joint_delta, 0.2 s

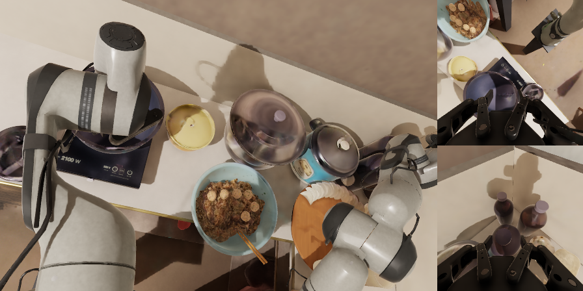R joints 0 40 -49 -82 38 142 -13, 667 -814 341, 40 -41 -82, -70 -71 1, 72. L joints 29 -28 -25 -124 -12 99 141, 429 291 430, 0 0 -100, -73 68 0, 64. Camera 76 227 1175, 44 -26 -86, 13 -93 34

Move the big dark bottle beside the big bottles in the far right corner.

R543446467466463480520501 L500500500500500500500501
